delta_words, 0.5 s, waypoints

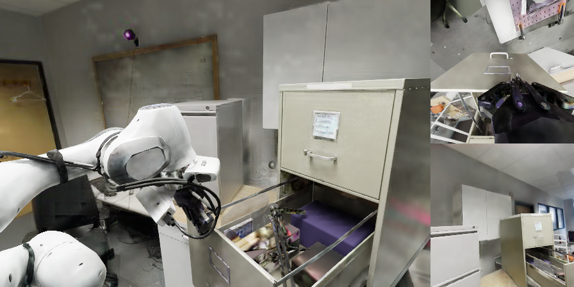R -47 362 490, 20 97 15, -58 -1 82, 10. Camera 768, -1 25 97, 100 4 0

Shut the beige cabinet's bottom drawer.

R right 93 up 3 away 64 tipaway 3 cw 1 tipright 5 close 1
